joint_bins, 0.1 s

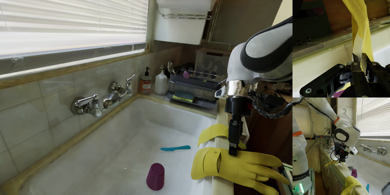R joints -3 -16 -14 -156 26 121 -22, 322 1 83, -15 51 -85, 26 85 46, 11. Camera 438 428 401, 38 -82 -43, -88 -46 9

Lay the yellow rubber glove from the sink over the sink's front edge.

128 131 128 128 130 131 126 0
